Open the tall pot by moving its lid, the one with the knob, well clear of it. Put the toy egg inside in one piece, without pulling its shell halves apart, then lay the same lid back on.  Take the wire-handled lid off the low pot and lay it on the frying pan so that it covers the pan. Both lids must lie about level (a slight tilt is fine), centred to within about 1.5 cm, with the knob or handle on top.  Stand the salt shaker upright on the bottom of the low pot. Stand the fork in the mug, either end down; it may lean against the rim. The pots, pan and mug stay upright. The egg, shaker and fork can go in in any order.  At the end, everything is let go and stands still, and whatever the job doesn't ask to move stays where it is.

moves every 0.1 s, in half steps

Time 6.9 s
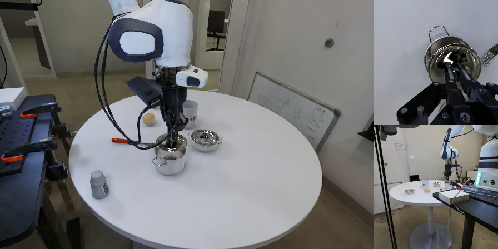C531 R495588376501600500444501583016e424434361

R463482592499480503490
R465496587499482503490
R470504579497482504490
R476512579497482504490
R485518579496484502490
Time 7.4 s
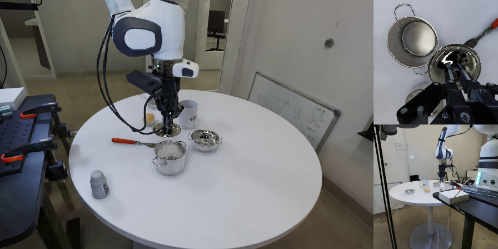C531 R490590394500600501433500574016e423435368

R492522582498484501490
R494528583498484501490
R496534582498484501490
R500542576498484501490
R502546568499486498490
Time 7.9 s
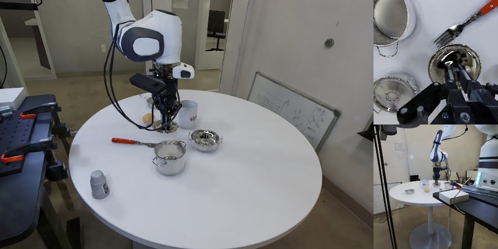C531 R487597409499600500424499565016e425441376

R504536549499490498490
R508536534
R509532522
R511528517
R510524515
